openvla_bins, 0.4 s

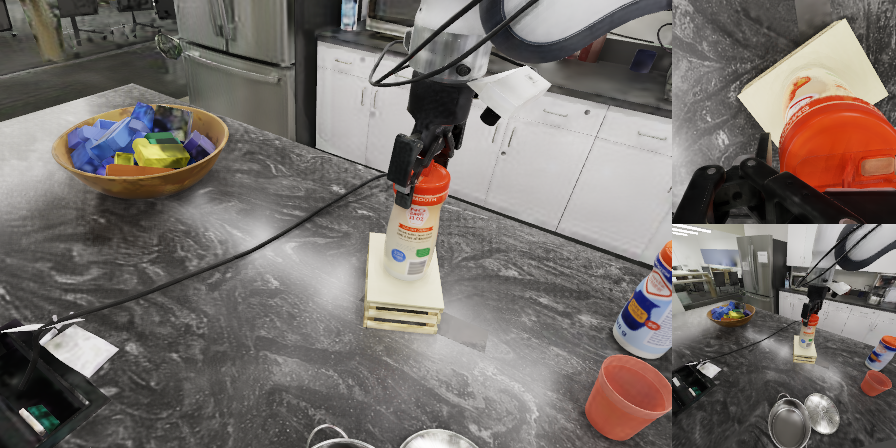R 117 -43 605, -6 80 60, -63 43 -64, 88. Camera 517, 5 -80 -59

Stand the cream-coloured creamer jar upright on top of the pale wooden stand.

130 94 103 128 128 128 255
